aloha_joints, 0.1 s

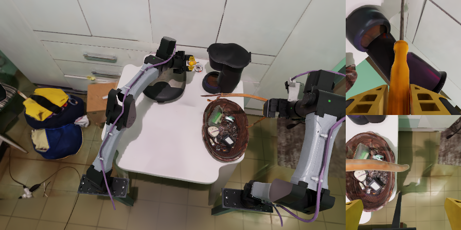R joints -14 78 98 -84 -6 -12, 273 -361 311, 44 0 -90, -1 -100 0, 93. L joints -23 142 135 -26 32 -110, 569 -30 206, 45 -76 -47, 72 0 69, 20. Camera -138 8 965, 48 3 -88, 9 -100 1
[-0.408, 2.476, 2.348, -0.457, 0.552, -1.912, 0.22, -0.240, 1.359, 1.702, -1.471, -0.101, -0.210, 1.00]

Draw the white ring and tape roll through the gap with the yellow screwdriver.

[-0.408, 2.484, 2.353, -0.465, 0.545, -1.911, 0.00, -0.240, 1.359, 1.702, -1.471, -0.101, -0.210, 1.00]
